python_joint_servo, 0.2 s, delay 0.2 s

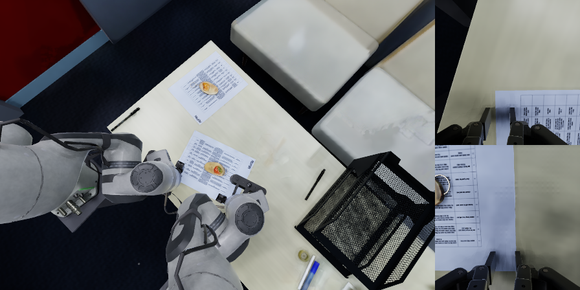R joints 34 8 -12 -164 28 170 -21, 326 -201 13, -1 3 -100, 25 -97 -4, 28. L joints -64 10 13 -159 -8 170 -150, 252 20 18, 3 2 -100, 96 26 3, 28. Camera 340 -113 852, 14 12 -98, 67 -75 0
right.servo_j([0.601, 0.141, -0.213, -2.855, 0.494, 2.969, -0.367])
right.gripper.move(0.028)
left.servo_j([-1.118, 0.179, 0.221, -2.782, -0.134, 2.966, -2.619])
left.gripper.move(0.028)

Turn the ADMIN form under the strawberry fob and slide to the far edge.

left.servo_j([-1.196, 0.203, 0.274, -2.773, -0.237, 2.975, -2.542])
